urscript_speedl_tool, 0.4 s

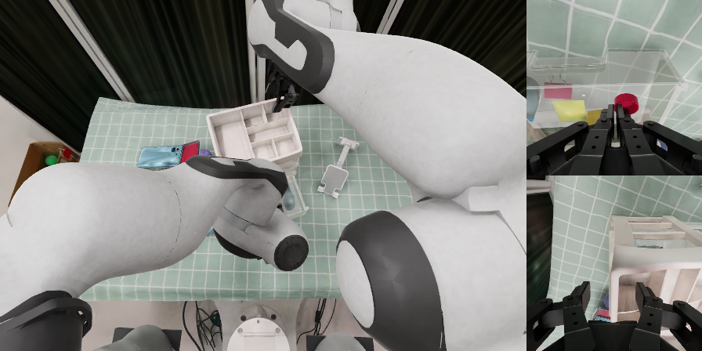R 33 603 461, -27 96 -9, 28 -1 -96, 50. L -16 787 218, -22 85 48, -95 -7 -31, 3. Camera 848, 1 93 38, 100 -1 0

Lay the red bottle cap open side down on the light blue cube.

speedl(in_tool([-0.005, 0.013, -0.104, -0.03, -0.05, 0.04]), a=5) # right
rq_move(61) # right
speedl(in_tool([-0.060, -0.004, -0.104, 0.35, 0.33, -0.52]), a=5) # left
rq_move(255) # left
